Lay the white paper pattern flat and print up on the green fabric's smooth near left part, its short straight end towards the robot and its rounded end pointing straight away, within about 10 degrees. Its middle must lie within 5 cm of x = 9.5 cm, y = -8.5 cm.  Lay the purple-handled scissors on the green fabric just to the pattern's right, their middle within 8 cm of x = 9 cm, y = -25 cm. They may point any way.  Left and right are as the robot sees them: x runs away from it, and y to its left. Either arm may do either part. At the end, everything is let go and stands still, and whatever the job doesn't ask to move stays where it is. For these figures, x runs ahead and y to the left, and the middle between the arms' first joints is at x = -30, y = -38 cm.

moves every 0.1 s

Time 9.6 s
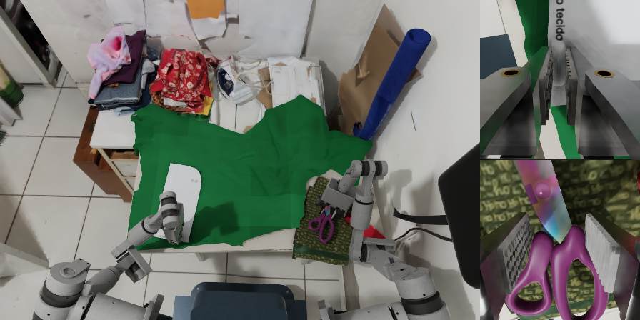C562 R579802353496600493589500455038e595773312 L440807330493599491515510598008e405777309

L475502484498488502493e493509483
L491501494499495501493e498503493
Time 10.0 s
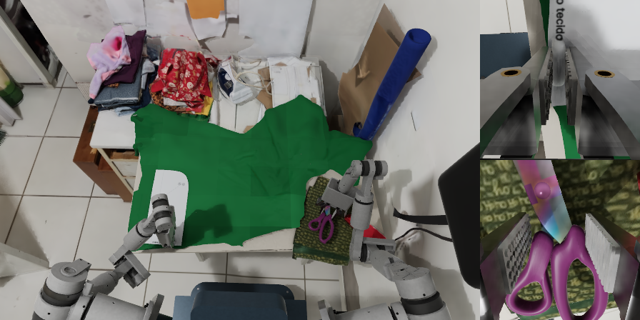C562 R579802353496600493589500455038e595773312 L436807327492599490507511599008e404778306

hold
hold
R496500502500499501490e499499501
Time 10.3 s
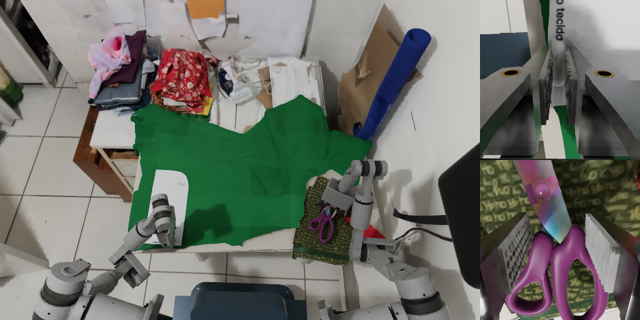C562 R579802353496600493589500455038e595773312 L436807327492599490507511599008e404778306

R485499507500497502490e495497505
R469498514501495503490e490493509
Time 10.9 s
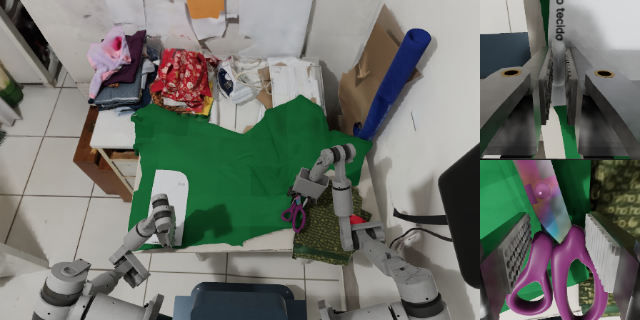C562 R548801364487599494594510469038e586766320 L436807327492599489507511599008e404778306

R410492505500490506490e471473521
R409493495499492505490e470471520
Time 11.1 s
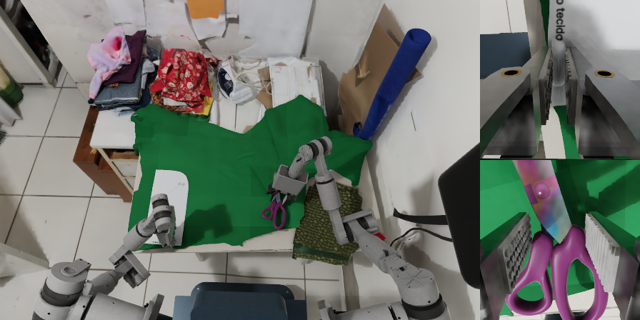C562 R529800365483598493596514474038e580760325 L436807327492599489507511599008e404778306

R411495487498494503490e469467519
R418499481497495501490e469464518
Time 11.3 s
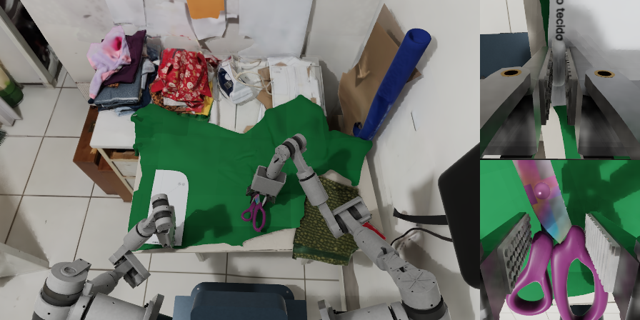C562 R510799362482598490596516478038e574753329 L436807327492599489507511599008e404778306

R428503478497498499490e469463516
R440506478498502497490e470463513
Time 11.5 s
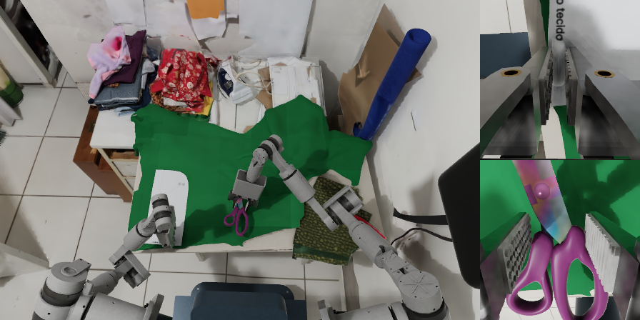C562 R495800357482598488596515477038e568746332 L436807327492599489507511599008e404778306

R451509481499504496490e472463510
R463511487500507495490e474464507
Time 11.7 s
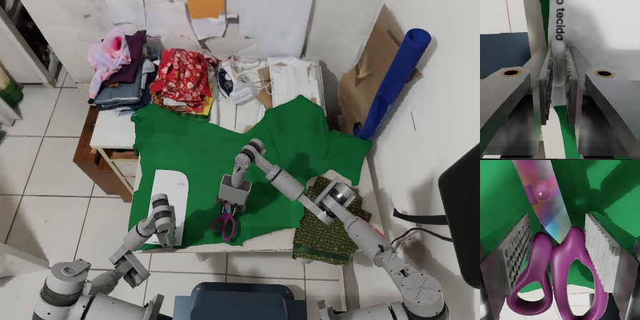C562 R486803354485598488595512473038e562739334 L436807327492599489507511599008e404778306

R473512495501509494490e476467505
R481511502502510495490e479469503
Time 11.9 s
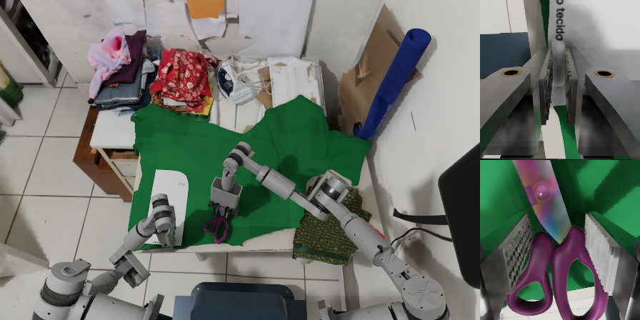C562 R480806353488599489594508466038e558732335 L436807327492599489507511599008e404778306

R487509507503510496490e483474502
R492507510504509496490e486479500
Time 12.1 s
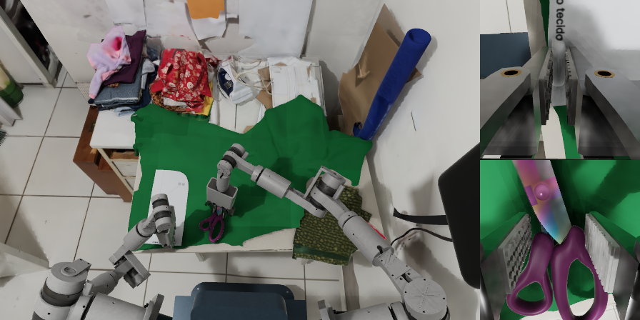C562 R478808355490599492591506459038e555727336 L436807327492599489507511599008e404778306

R495504510503507497490e489484500
R497502506502503499490e495491500
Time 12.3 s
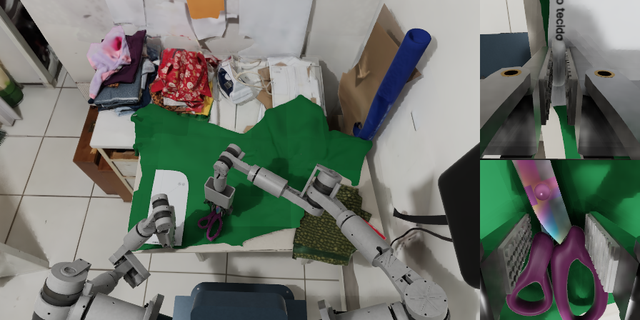C562 R477809357491599495589505455038e553724335 L436807327492599489507511599008e404778306

R499500502e499497501
hold
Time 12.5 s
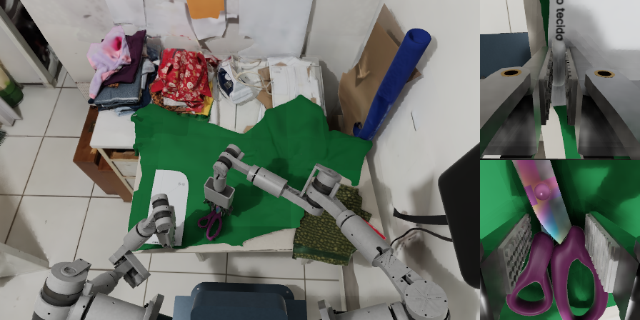C562 R477809357491600495589505455038e552724335 L436807327492599489507511599008e404778306

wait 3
R500501501 L500501499
R500502500 L500502499
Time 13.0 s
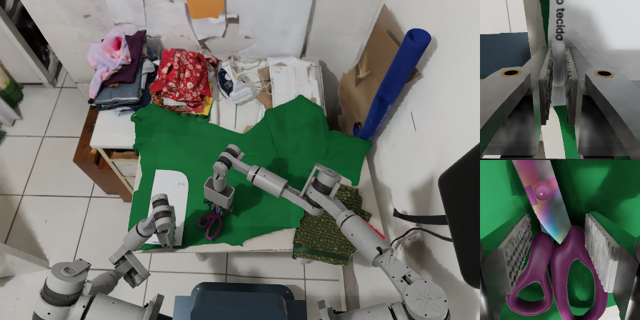C562 R477809357491600495589506455038e552724335 L436808327492599490507511599008e404778306

R500502500 L500503500
R500503500 L500503500
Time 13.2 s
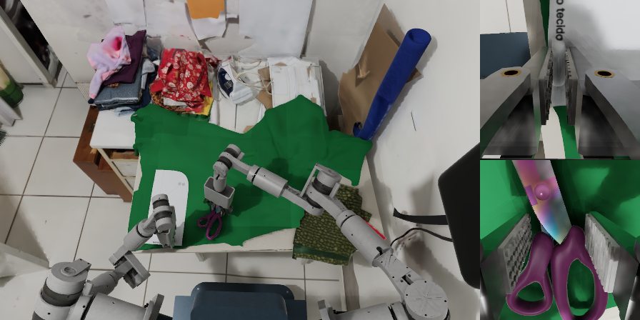C562 R477809357491600495589506455038e552724335 L436808327492599490507511599008e404779305

R500503500 L500502500e507503492
R500503500 L500502500e508504492
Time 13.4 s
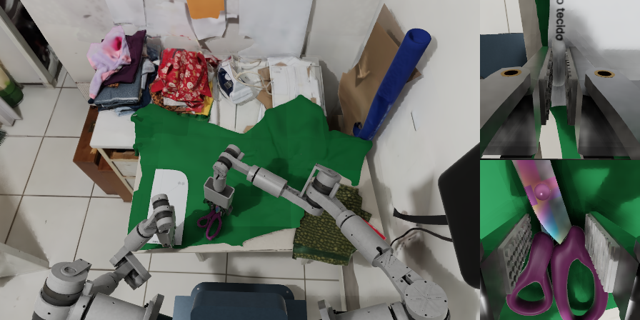C562 R477809357491600496589506455038e552724335 L436808328492599490507511599008e405779304

R500503500 L502503498
R500503500e500495501 L500503499
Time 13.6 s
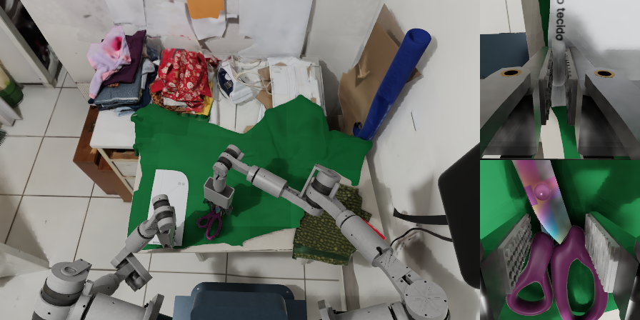C562 R477810357491599495589506455038e552724335 L436809327492599490507511599008e406779303

R500502500e500494502 L500502500
R501502502 L500502500
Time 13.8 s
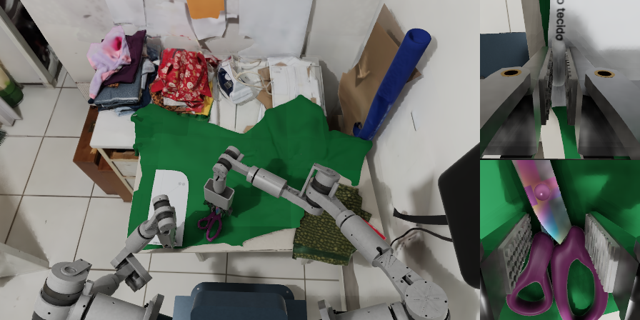C562 R477811357491599495589506455038e552723335 L436809327492599489507511599008e405780303

R500502501 L500503500
L500502500
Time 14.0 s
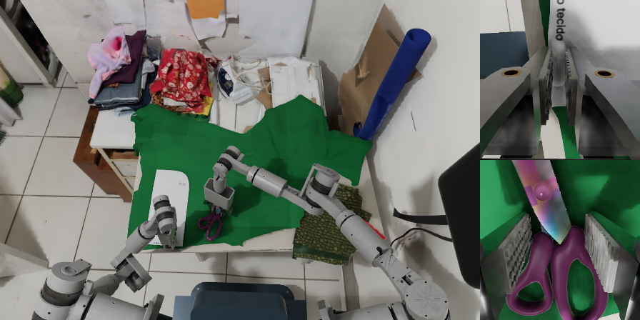C562 R477811357491600495589505455038e552723335 L437810327493599489507511599008e405780303

hold
Le503502496
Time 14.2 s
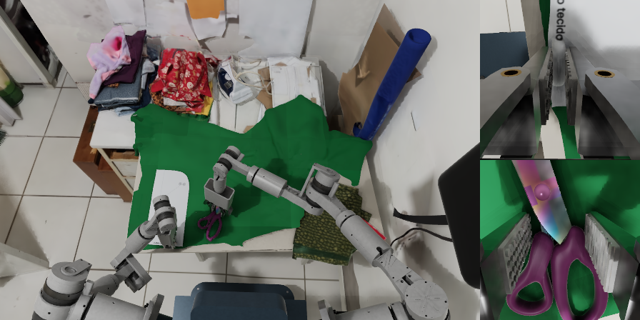C562 R477811357491600495589505455038e552723335 L436810327492599490507511599008e405780303

Le503501496
hold
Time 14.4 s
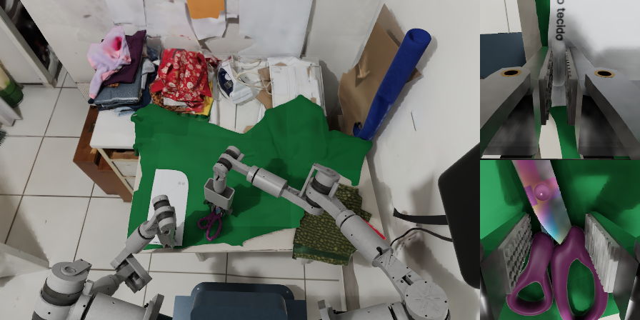C562 R477811357491600495589506455038e552723335 L436810327492599490507511599008e405780302

hold
hold
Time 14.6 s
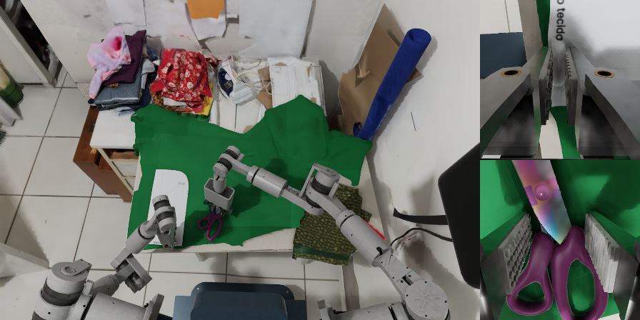C562 R477811357491600495589506455038e552723335 L436810327492599490507511599008e405780302

hold
R500500500500500500521 L500500500500500500525
R500500500500500500521 L500500500500501500525
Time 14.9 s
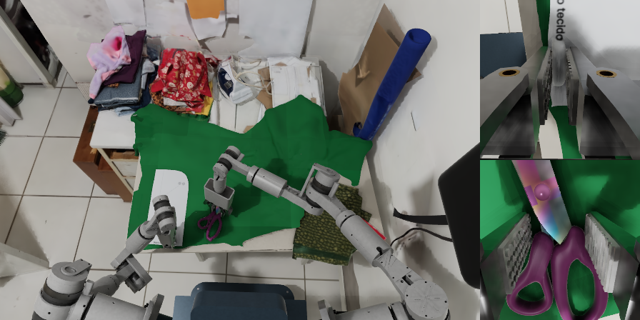C562 R477811357491600495589506455043e552723335 L436810327492599490507511599017e406780302

R500500500500500500520 L500500500500500500523
R500500500500500500510 L500500500500500500508
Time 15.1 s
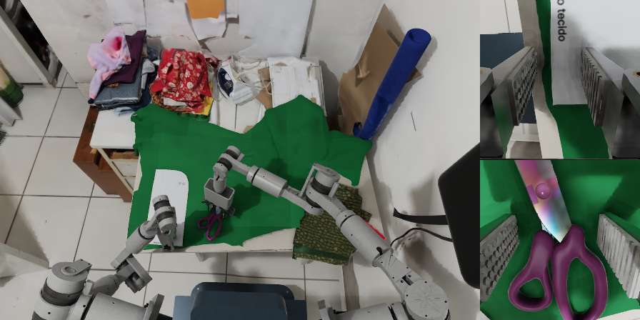C562 R477811357491600495589506455056e552723335 L436810327492599490507511599031e406780302

hold
hold
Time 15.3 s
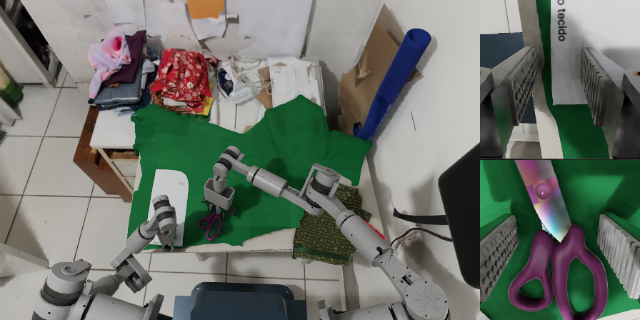C562 R477811357491600495589506455056e552723335 L436810327492599490507511599031e406780302

hold
R501489500 L500491503502500496500
